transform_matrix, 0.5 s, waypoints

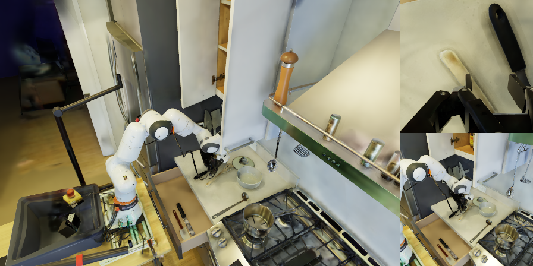R 574 42 85, -18 13 -97, 25 96 8, 49. Camera -19 -980 1290, 36 72 -59, 89 -45 0
matrix: -0.950 0.253 -0.184 0.574 0.232 0.964 0.131 0.042 0.211 0.081 -0.974 0.085; gripper: 0.049

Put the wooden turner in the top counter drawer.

matrix: -0.968 -0.165 -0.190 0.642 -0.165 0.986 -0.017 0.050 0.190 0.015 -0.982 0.071
